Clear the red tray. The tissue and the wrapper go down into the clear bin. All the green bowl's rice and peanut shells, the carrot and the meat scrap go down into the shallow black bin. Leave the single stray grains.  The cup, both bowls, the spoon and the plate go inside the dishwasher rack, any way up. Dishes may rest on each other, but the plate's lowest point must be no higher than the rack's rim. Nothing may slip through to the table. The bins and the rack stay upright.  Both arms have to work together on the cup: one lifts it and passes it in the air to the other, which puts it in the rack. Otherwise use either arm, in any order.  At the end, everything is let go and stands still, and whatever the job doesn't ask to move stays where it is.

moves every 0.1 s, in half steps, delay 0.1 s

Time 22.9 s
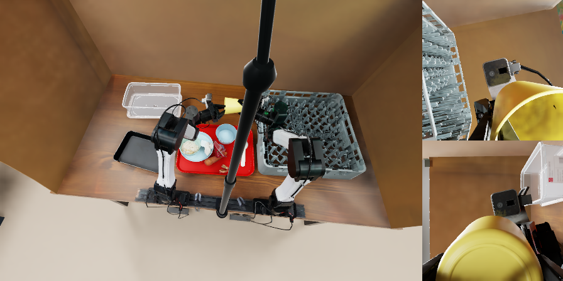C562 R537683396412502547501600497063 L528691397594484531490403480007

R506502508500506500483 L500504500
R506502508500506500490 L500504500498500501534
R505502506500506500490 L500504500498500501534
R504500504 L502502499498500501523
hold
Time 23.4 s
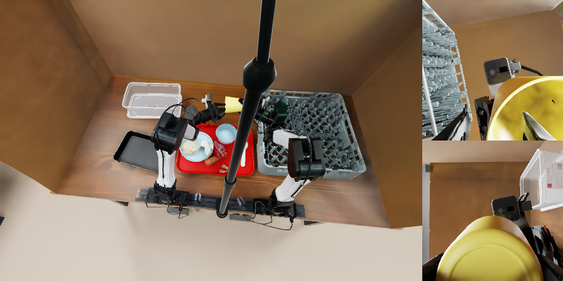C562 R537683397414502550501600497063 L528692398594485531491402481039

R520502490499496498490 L480500501
R541502489 L461500502
R573504475494500487490 L420506497504500507500
R595506462491500478490 L396516484503502516500
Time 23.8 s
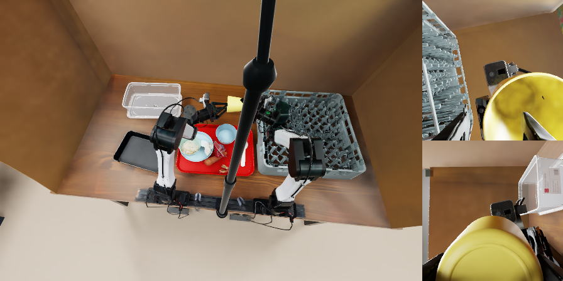C562 R542685398415505553502600494063 L523692399593485533492402480040

R593488450498500465490 L395522463507502532500
R583464446512498456490 L409512442519506542500
R582454449520496446490 L430500430535510548500
R592458450521498438490 L441500431545514551500
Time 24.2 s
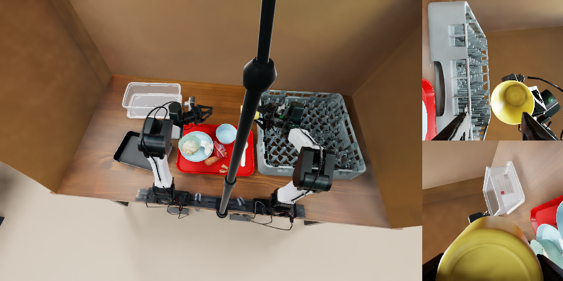C562 R559692390421531553515593468063 L505700397593506536509401493040

R618472451515504421490 L441508435552514555500
R641484446506506408490 L439508443558514558500
R660492445501508397490 L422508449566514570505
R670500443494510394490 L405514453570514584505
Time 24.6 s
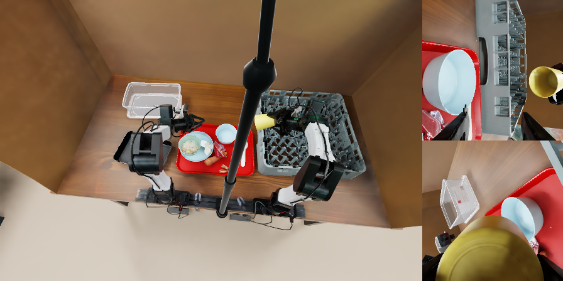C562 R575692381435557551539582458063 L495707386590528532532405494040

R674506437484514394490 L388526455571514599500
R677508429475518394490 L377540454566514608500
R676510427470520399490 L374550453558514609500
R673510421467524402490 L375564441544510608500
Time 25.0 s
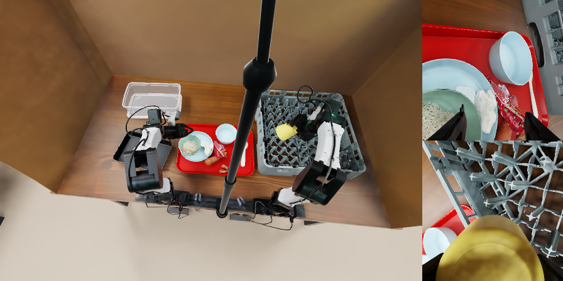C562 R601694371477586546570548447063 L478711376574556537566429475044

R636526433473520422490 L399562445527508587500
R602542445478516442490 L421552457517506570500
R555562453481510467490 L452534475508504543500
R527566464488508484490 L473522482503502525500
